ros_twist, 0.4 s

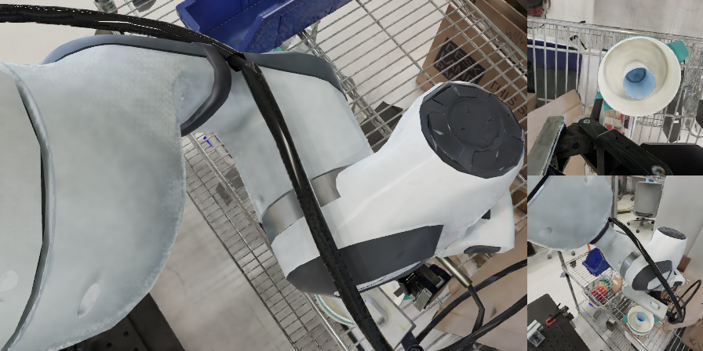R 592 -126 159, -1 0 -100, -17 99 0, 88. Camera 399 -193 825, 19 31 -93, 85 -53 0

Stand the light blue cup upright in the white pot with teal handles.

twist: {linear: {x: 0.003, y: 0.000, z: -0.001}, angular: {x: 0.00, y: -0.01, z: -0.01}}
gripper: {position: 0.088}
